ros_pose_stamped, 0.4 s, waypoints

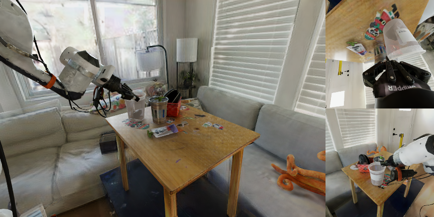R 563 199 135, 71 -27 -65, 50 84 20, 6. Camera 133 -437 385, 64 67 -38, 72 -70 -3
pose: {position: {x: 0.5632, y: 0.1987, z: 0.1352}, orientation: {x: 0.279, y: 0.864, z: -0.022, w: 0.418}}
gripper: {position: 0.0058}

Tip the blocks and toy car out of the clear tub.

pose: {position: {x: 0.5258, y: 0.1553, z: 0.1875}, orientation: {x: 0.213, y: 0.914, z: -0.026, w: 0.343}}
gripper: {position: 0.0002}
